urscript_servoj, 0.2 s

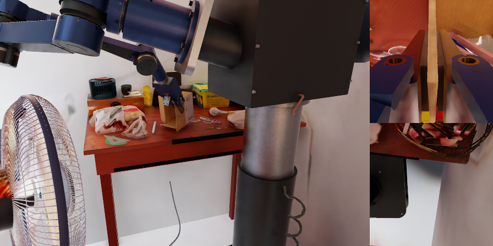R joints -158 -138 -112 84 -112 133, 333 -426 259, 2 1 -100, 0 -100 -1, 75. L joints 14 44 -120 -43 39 126, 413 65 97, 36 -52 -77, 83 56 0, 2. Camera -552 466 405, 86 -38 -33, -40 -92 0
servoj([-2.7635, -2.4150, -1.9528, 1.4591, -1.9611, 2.3205]) # right
rq_move(1) # right
servoj([0.2470, 0.7648, -2.0975, -0.7554, 0.6852, 2.2076]) # left
rq_move(247) # left

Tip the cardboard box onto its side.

servoj([0.2826, 0.7642, -2.0683, -0.6940, 0.6173, 2.2022]) # left
rq_move(255) # left
